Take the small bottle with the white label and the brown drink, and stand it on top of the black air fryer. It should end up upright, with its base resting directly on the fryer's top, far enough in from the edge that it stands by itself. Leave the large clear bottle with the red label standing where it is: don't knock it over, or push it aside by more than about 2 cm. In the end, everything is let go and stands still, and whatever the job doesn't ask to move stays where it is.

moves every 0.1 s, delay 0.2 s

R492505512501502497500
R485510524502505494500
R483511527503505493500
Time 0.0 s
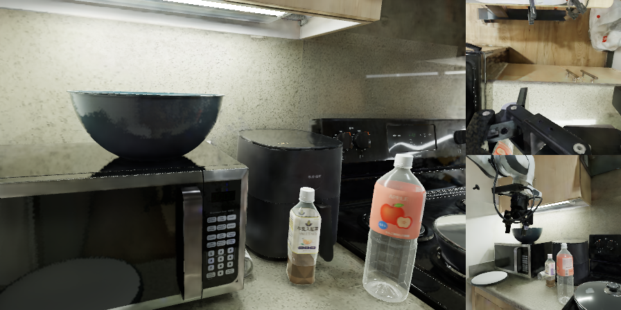C512 R583521326497599484410491458088e641454233

R480513534504506491500
R478513540505507490500
R476514544506508490500
R482509535505506492500
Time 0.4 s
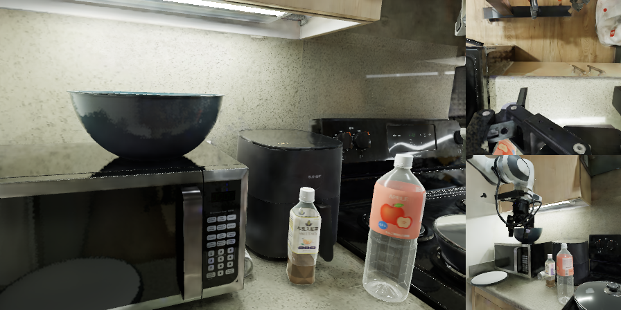C512 R577526334504599488407499463088e636452239

R481511536506506492500
R480512538508506491500
R477514542510507490500
R481510533508505493500
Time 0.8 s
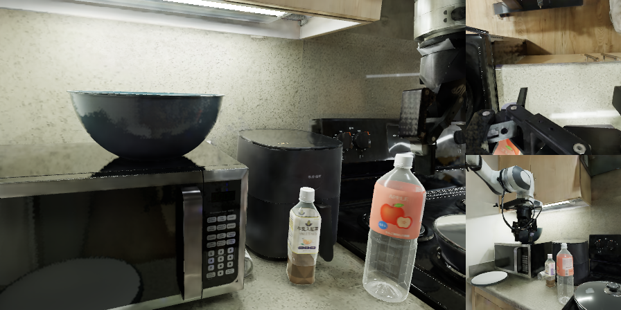C512 R572530342510599492406507467088e630450247

R479513533509505493500
R478514536512505493500
R476517539515505492500
R473521539517505493500
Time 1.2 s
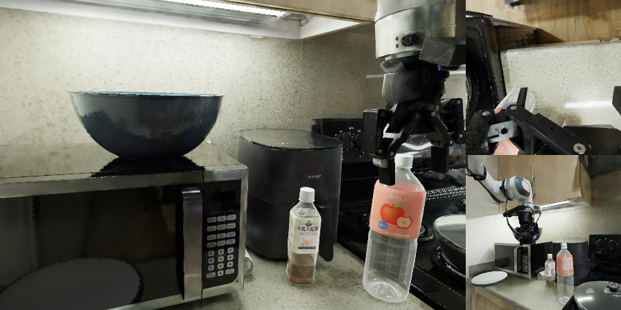C512 R566535350517599500405516473088e625448255

R472525539519505494500
R476521533517504496500
R477522530519503498500
R478523528522502499500
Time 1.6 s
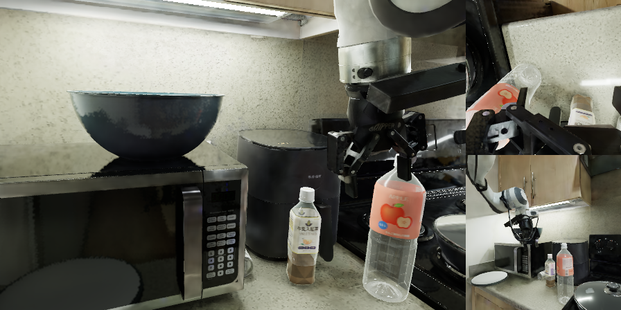C512 R559542360524596516406527481088e620448261

R480525525525501501500
R481528519526501502500
R484527514526501504500
R486525511526500505500
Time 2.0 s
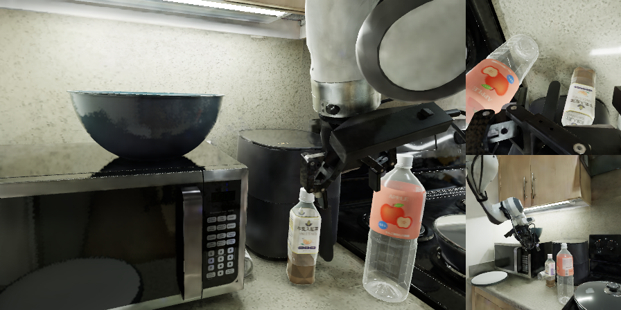C512 R552550368525589538406531489088e616449265

R488523509526500507500
R489522507525500509500
R489521505525499510500
R489521503524499511500
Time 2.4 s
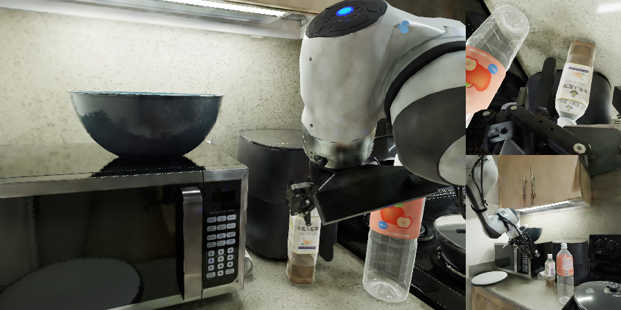C512 R547557372521576561404529497088e614449268

R489520502523499512500
R490519501522500512500
R493512501516500509500
R495509501515501508500
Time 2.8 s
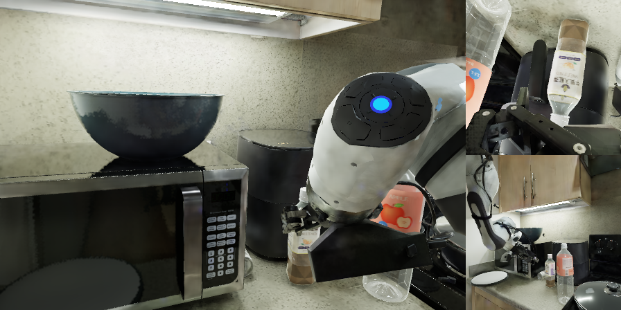C512 R544564372512559580402517502088e611450272

R495506502514501508500
R495506501515500507500
R496505500512500506500
R495505499511500506500
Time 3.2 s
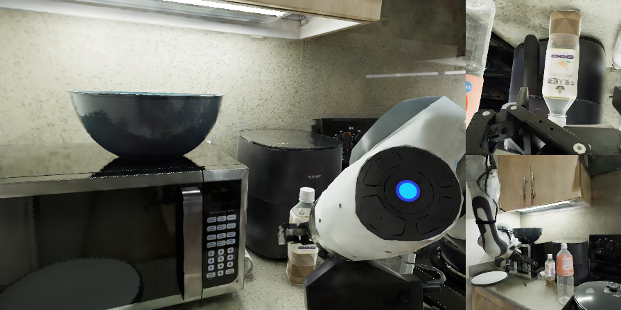C512 R543567373509549586401510505088e609451275

R495504499512500506500
R495505499513500507500
R495505498512500506500
R496504498508500504500
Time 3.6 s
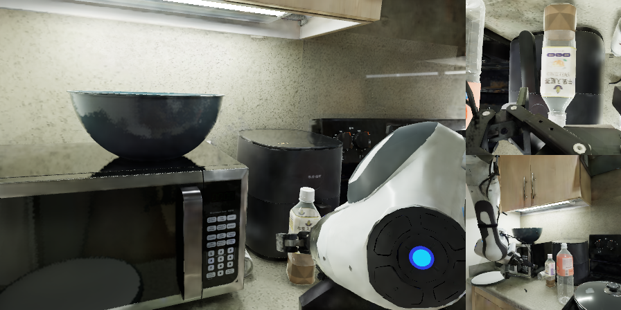C512 R542569373507539592400503506088e607453279

R497501499505499502500
R498497500503499501500
R498495501
R498495500
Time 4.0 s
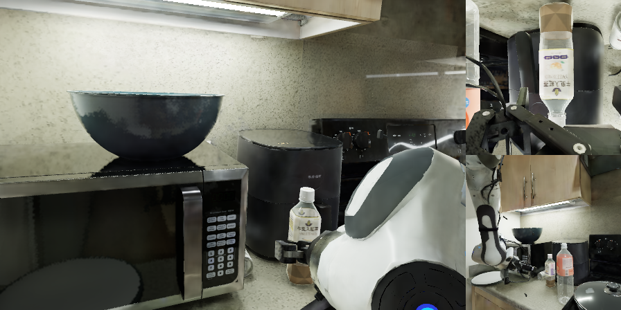C512 R542571373506536593400500506088e605454282

R498496500
R499497499
R500498499
hold
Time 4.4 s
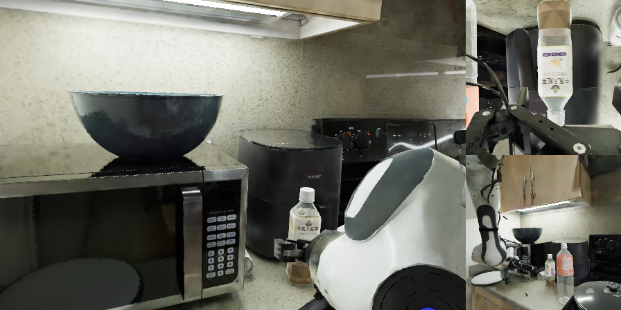C512 R541570373506535594400500506088e605454282

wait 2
R503505513
R505511527
R505512526
R506519535
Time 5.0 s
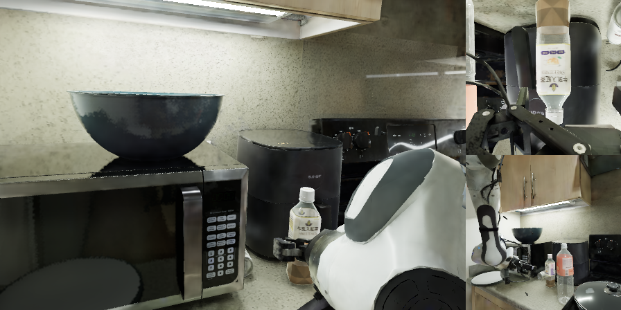C512 R541569374504533594400500505088e605454283

R503522542
R501523544
R500525549
R499527551497501501500
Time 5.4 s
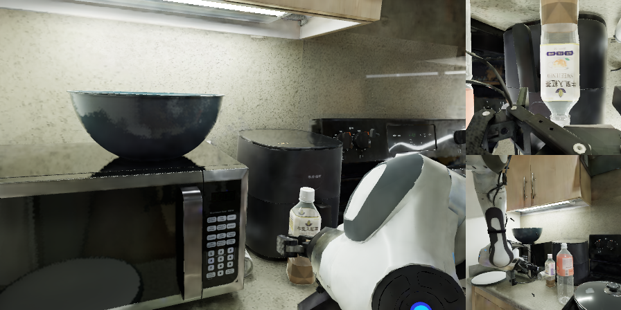C512 R544573385505532595400500505088e604457290

R498525547497501501500
R499525545497501501500
R499525543497501501500
R498522537496501501500
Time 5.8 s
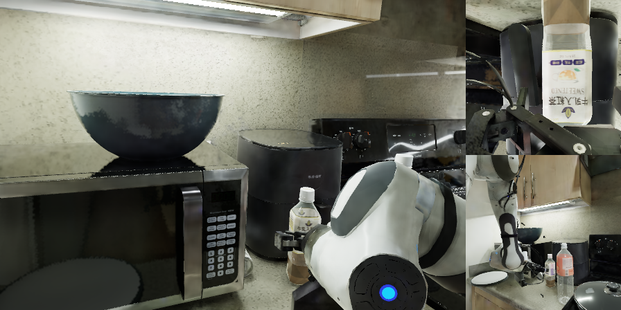C512 R544577397505531595400500505088e603461298

R498520532496501501500
R498516522496500500460e504514523
R498512514496500500460e505510517
R498510509496500499460
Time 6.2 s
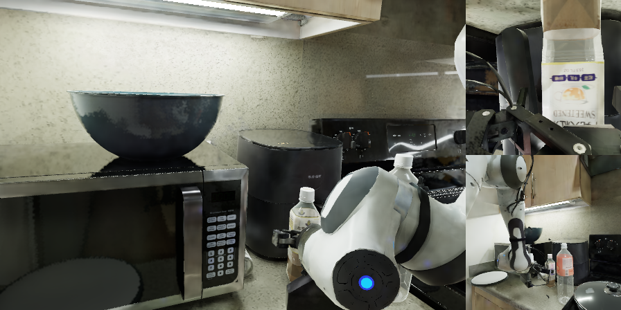C512 R544580403506532595400499506080e602464304

R498507507497499499460
R498505506497499499460
R499505506497499499460
R499497506497500499460
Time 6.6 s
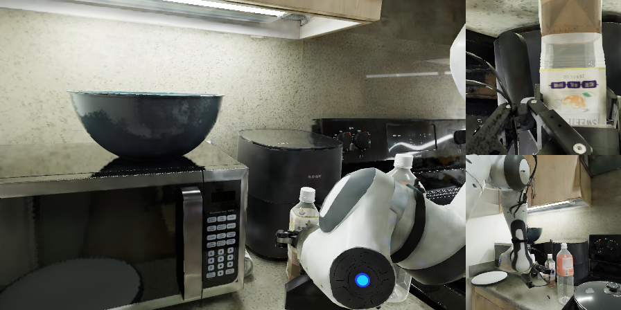C512 R544581404505532595400499506058e603465305

R499488505498500499460
R500470505
R501452504
R502456503
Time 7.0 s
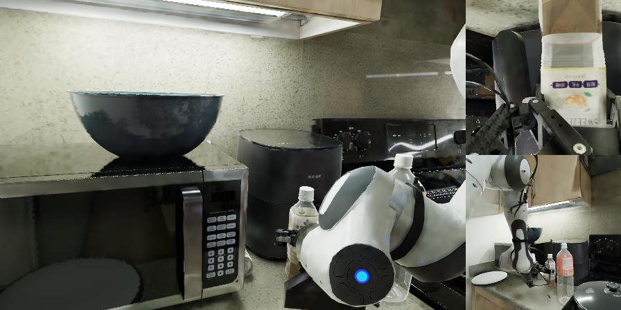C512 R543578405505533594400499506057e604464304

R503466501
R505481499
R506493497
R507498497497501498490
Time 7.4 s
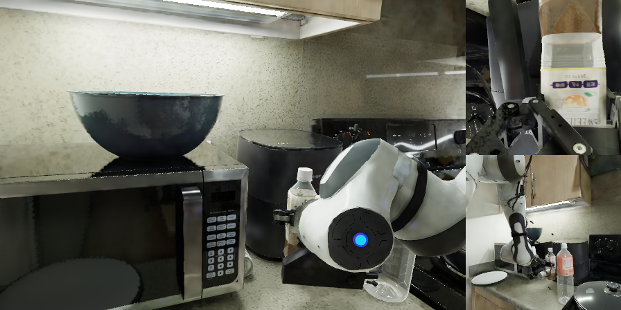C512 R542569406504532595400498505057e606461300

R506498498
R504496499
R502495499
R500497499
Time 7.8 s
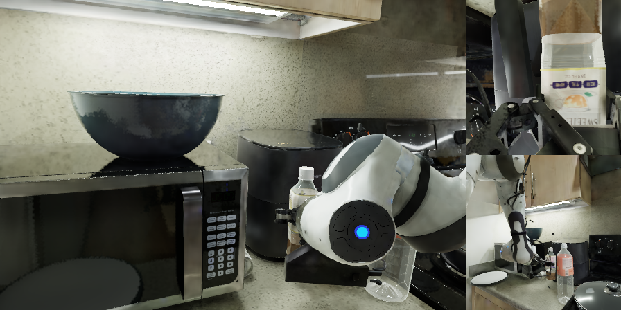C512 R544569406506534594400500506057e606460299

hold
hold
hold
hold
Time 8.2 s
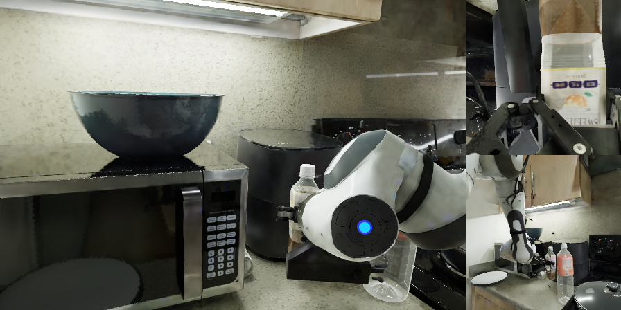C512 R544568405506534594400500506057e607459298

hold
R500484498
R499468495501499500490
R499446491
R500430487502498501490
R502421485503497500490
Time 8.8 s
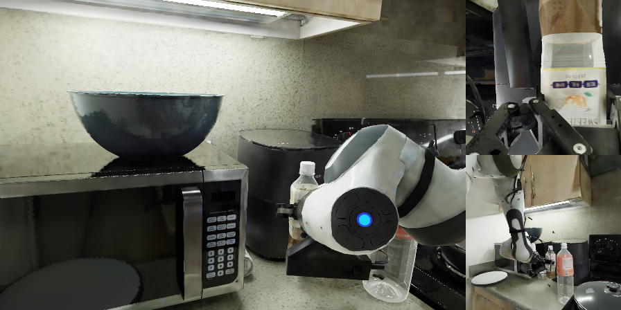C512 R543561404505535594400500506057e608456291

R504419484503497500490
R506420485503497500490
R506422486503498500490
R506424490503498499490
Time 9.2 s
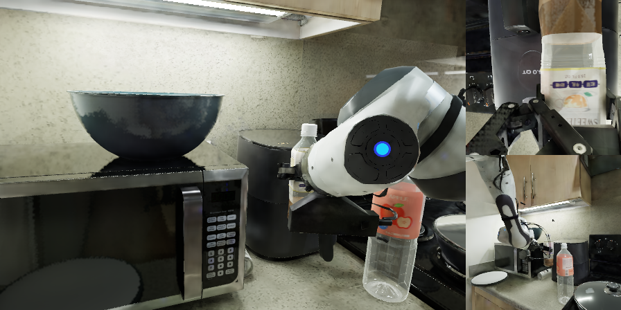C512 R542540401502533594400499503057e612451278

R506425493502498499490
R506427503502497500490
R506427513502497500490
R505441528502498500490
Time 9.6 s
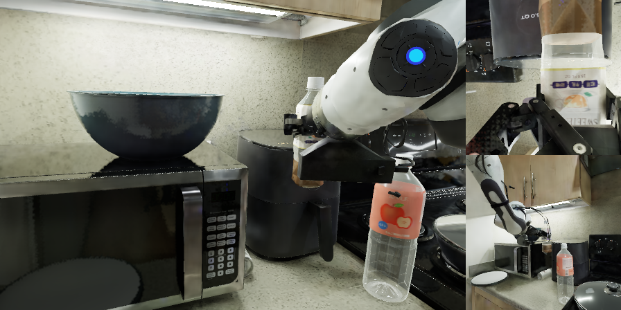C512 R543517398500531595400499500057e616449264

R504457540502498500490
R501472548
R499487555500498501490
R497496560
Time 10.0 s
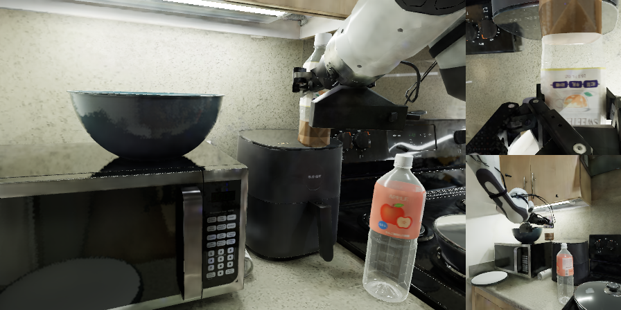C512 R545500404499528596400500499057e618449261

R496501564500497501490
R494503552500497500490
R494503553500497500490
R494502554500497500490
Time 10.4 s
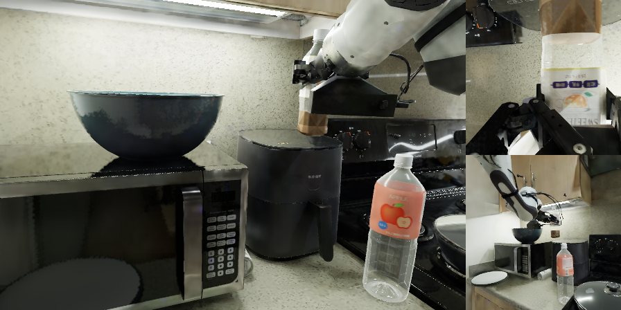C512 R547499418498528596400499498057e617449271

R495501559501497500490
R495501549501497500490
R496505551501497500490
R496507550501497500490
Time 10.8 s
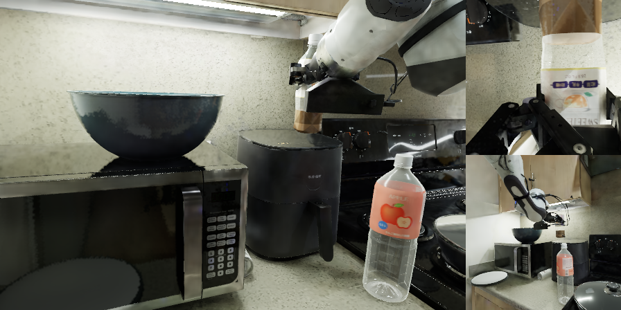C512 R547498428496528596400499496057e616451280

R496507550501497500490
R496507545
R496511539
R495513533
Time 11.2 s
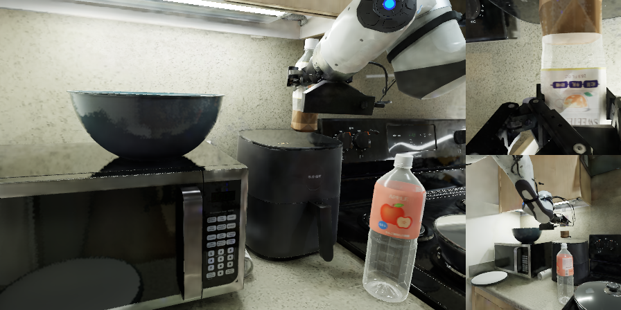C512 R547500439495528596400499495057e616454289

R495514528
R496513524
R497511522
R498511518
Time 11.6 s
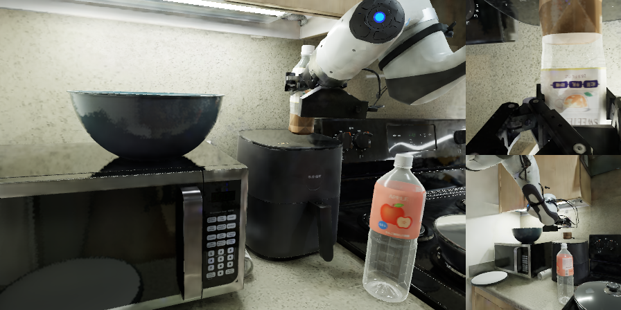C512 R547503443494528596400500494057e615456294

R498511516
R498513514
R498513513
R498510512
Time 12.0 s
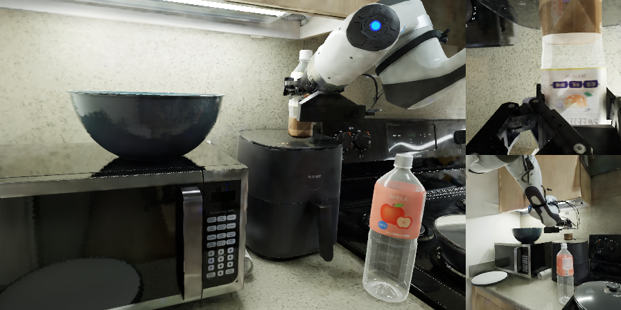C512 R546505445494529596400501493057e615457296

R499508512
R499505511
R499504511
R499504511
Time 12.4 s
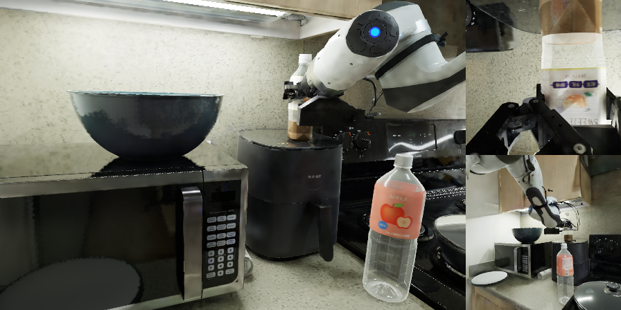C512 R546506445494529596400501493057e615457297

R499504511
R499504510
R498503508
R497503505
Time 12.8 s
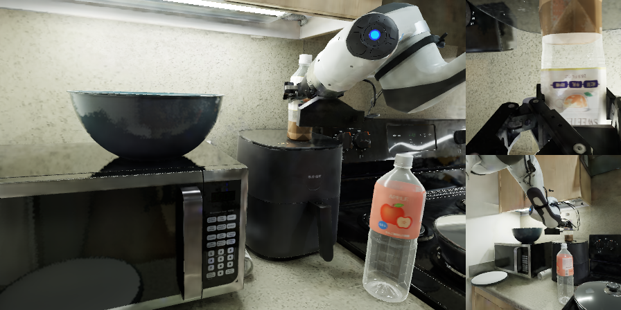C512 R547507447494528596400500493057e615458298

R497503502
R498503499
R499503498
R500503498
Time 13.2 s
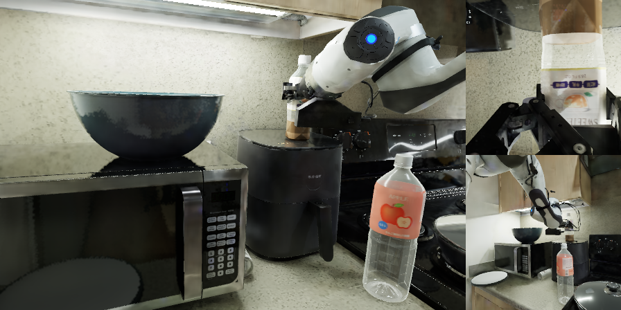C512 R546507448493527596400499493057e614459300

R500503498
R500503498
R500503498
R500503498
R501503498
R501503498
R501503498
R501503498
R501503498
R501503498
R501503498
R501502498500500500531
R501501498500500500531
R501500497500500500531
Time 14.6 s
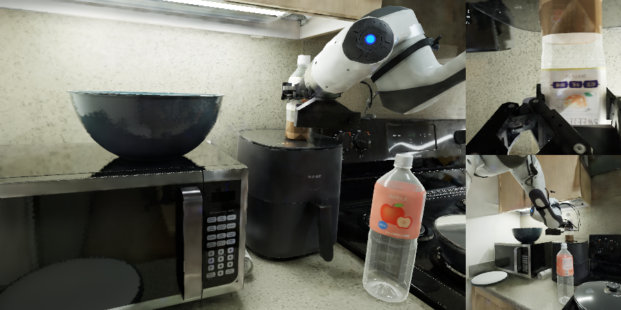C512 R546507448493527596400499493060e614459300

R501497496500500500524
R503490485501501500514
R505486473
R507483459
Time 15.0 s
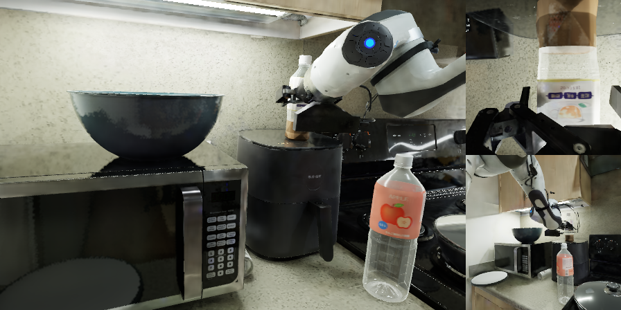C512 R545510446493529595400499493088e614458298

R510480450
R512478448503502499500
R514480456503502499500
R514482462502502499500
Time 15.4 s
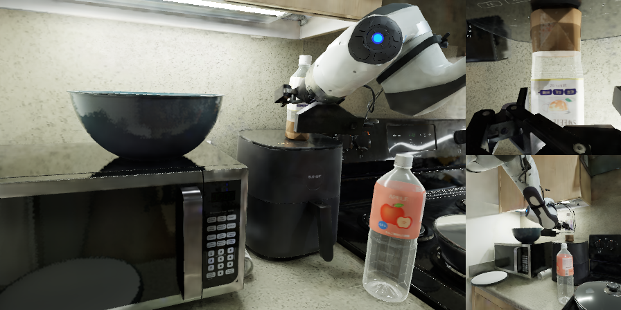C512 R544509437492529595400498492088e615455292

R513485468
R511486473
R509487476
R507487480
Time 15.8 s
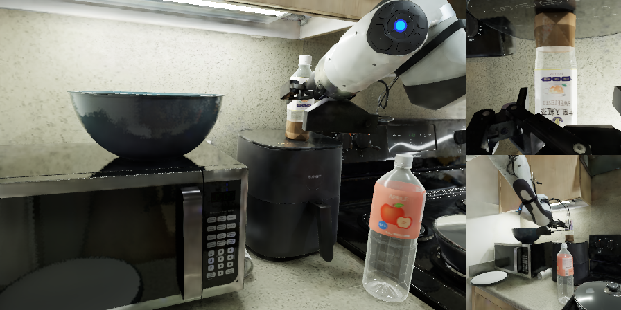C512 R546507427492528596400499492088e616451282

R506487482
R506488484
R506488485
R506488486
